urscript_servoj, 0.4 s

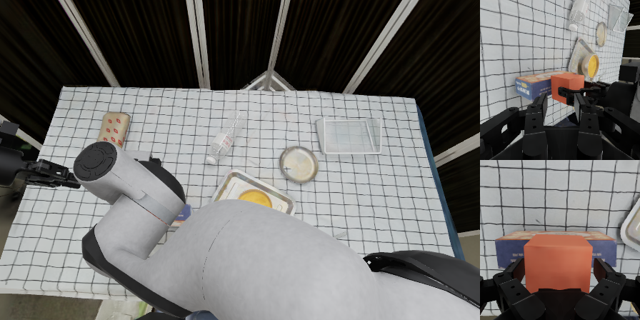R joints 35 23 18 -113 -10 134 13, 374 231 136, 0 -1 -100, 2 -100 1, 85. L joints 4 5 35 -127 -38 95 9, 407 390 239, 1 -73 -68, 2 -68 73, 35. Camera 226 23 843, 39 -3 -92, 3 -100 4
servoj([0.6101, 0.3972, 0.3133, -1.9762, -0.1734, 2.3467, 0.2198]) # right
rq_move(0) # right
servoj([0.0726, 0.0825, 0.6056, -2.2083, -0.6575, 1.6513, 0.1538]) # left
rq_move(151) # left

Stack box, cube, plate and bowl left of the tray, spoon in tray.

servoj([0.5671, 0.2721, 0.3348, -1.9765, -0.1041, 2.2338, 0.1464]) # right
rq_move(1) # right
